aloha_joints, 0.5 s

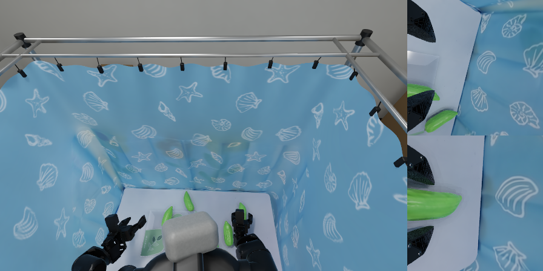R joints 28 -13 6 -125 -19 39 -32, 369 -290 30, 72 -28 -63, -22 -96 17, 69. L joints 60 43 40 -147 80 32 22, 337 318 202, 77 -16 -62, -1 -97 23, 79. Camera -47 -55 1313, 64 -2 -77, -6 -100 -3
[1.055, 0.758, 0.700, -2.568, 1.402, 0.564, 0.381, 0.85, 0.491, -0.224, 0.106, -2.185, -0.330, 0.689, -0.557, 0.75]

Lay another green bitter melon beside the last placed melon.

[1.055, 0.758, 0.700, -2.568, 1.402, 0.564, 0.381, 0.87, 0.690, -0.273, 0.035, -2.577, -0.559, 0.903, -0.658, 0.91]
